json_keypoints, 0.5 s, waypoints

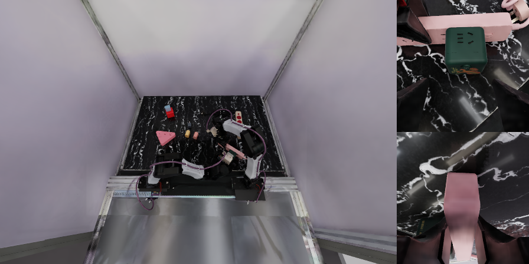R 263 -178 28, -6 -5 -100, 79 -61 -1, 27. L 143 -167 59, 74 -57 -36, -62 -79 -1, 86. Camera -168 -2 964, 50 2 -86, 1 -100 -2
{"right": {"points": [269.6, -172.3, 147.2, 244.0, -164.2, 27.9, 281.2, -192.7, 27.2]}, "left": {"points": [54.5, -98.0, 101.7, 110.2, -208.5, 58.2, 175.8, -124.8, 59.6]}}

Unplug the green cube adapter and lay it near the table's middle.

{"right": {"points": [273.0, -167.8, 150.3, 261.3, -165.7, 30.4, 277.2, -177.8, 30.3]}, "left": {"points": [63.2, -101.4, 98.2, 120.6, -210.9, 53.6, 185.4, -125.3, 56.0]}}
